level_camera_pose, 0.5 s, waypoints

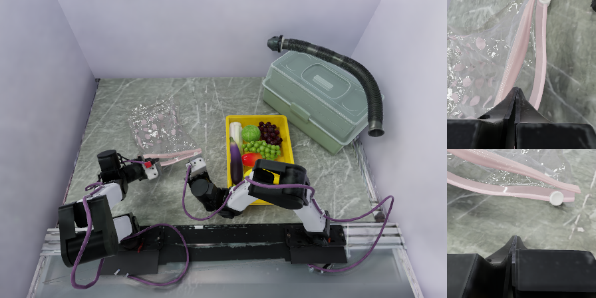R -105 910 437, -48 25 84, 86 -3 50, 0. L -231 876 470, 70 34 63, 36 59 -72, 1. Camera 942, 1 86 51, 100 -1 0
R474727359452525584586497550000 L442719367570534563536559428001

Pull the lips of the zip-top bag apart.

R472727361452526584586499550000 L442719368570534563536559428000
